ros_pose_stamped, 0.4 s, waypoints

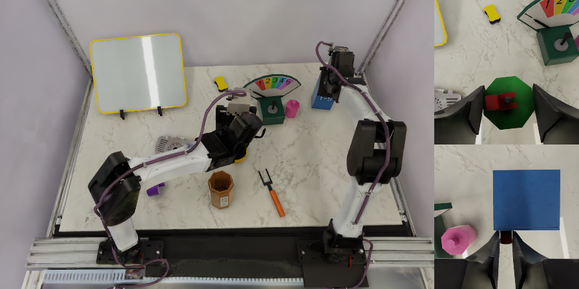R 529 -342 131, 73 -12 -67, -16 -99 0, 14. L 357 -20 203, 94 -4 -35, -5 -100 -2, 59. Camera -165 11 963, 50 3 -87, 0 -100 -3
right_pose: {position: {x: 0.5286, y: -0.3419, z: 0.1311}, orientation: {x: 0.912, y: -0.071, z: 0.402, w: 0.033}}
right_gripper: {position: 0.0138}
left_pose: {position: {x: 0.3575, y: -0.0195, z: 0.2031}, orientation: {x: 0.822, y: -0.026, z: 0.570, w: 0.006}}
left_gripper: {position: 0.0592}

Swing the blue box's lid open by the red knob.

right_pose: {position: {x: 0.5031, y: -0.3355, z: 0.1222}, orientation: {x: 0.918, y: 0.083, z: 0.387, w: -0.028}}
right_gripper: {position: 0.0000}
left_pose: {position: {x: 0.3588, y: -0.0208, z: 0.1980}, orientation: {x: 0.824, y: -0.030, z: 0.566, w: 0.000}}
left_gripper: {position: 0.0186}
